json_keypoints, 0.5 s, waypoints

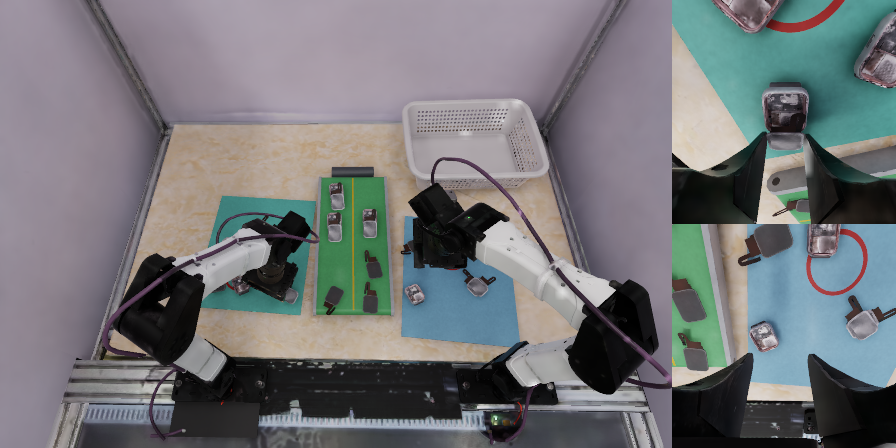R 237 -158 120, 38 1 -92, 0 -100 -1, 54. L 207 183 30, 8 21 -97, 92 -38 0, 33. Camera -157 25 954, 51 3 -86, 1 -100 -3
{"right": {"points": [190.8, -158.8, 231.1, 236.7, -121.1, 120.5, 236.6, -194.9, 119.9]}, "left": {"points": [197.1, 157.7, 147.0, 231.7, 172.9, 30.0, 182.9, 193.2, 30.2]}}

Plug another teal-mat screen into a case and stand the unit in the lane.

{"right": {"points": [192.4, -158.8, 231.9, 237.5, -121.4, 120.8, 236.8, -195.3, 120.3]}, "left": {"points": [209.1, 138.7, 217.5, 240.6, 149.3, 100.6, 209.6, 170.8, 100.3]}}
